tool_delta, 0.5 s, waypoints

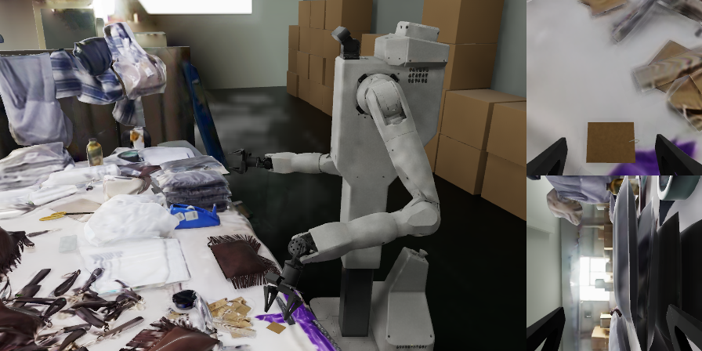R -177 789 2395, -99 -2 10, -2 100 0, 79. L 40 886 1197, -38 76 -53, -79 3 61, 68. Base. Camera 940, 0 34 94, 100 0 0

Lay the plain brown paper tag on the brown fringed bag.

R500500500500500500501 L483494519500498500502
